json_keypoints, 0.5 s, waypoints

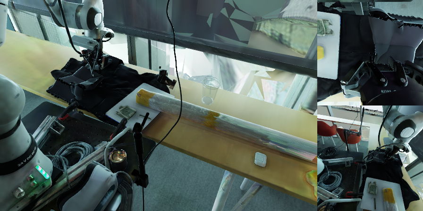R 544 172 122, -19 2 -98, -4 100 2, 53. Camera -152 -544 745, 66 34 -67, 47 -89 0
{"arm": {"points": [566.9, 170.1, 239.8, 545.9, 135.4, 121.0, 543.0, 208.7, 122.8]}}

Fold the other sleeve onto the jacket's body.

{"arm": {"points": [493.7, 159.8, 256.1, 479.2, 125.8, 136.3, 464.6, 197.1, 140.0]}}
